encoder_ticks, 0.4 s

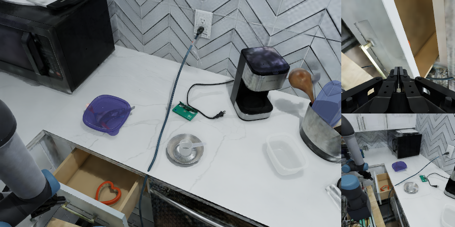R joints -105 -62 142 -156 -133 20, 118 300 -38, 61 -35 -71, 62 -35 70, 1. Camera -82 -212 838, 61 29 -74, 42 -91 0
849,1341,3666,270,536,2275,1

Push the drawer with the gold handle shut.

836,1414,3663,190,532,2259,0
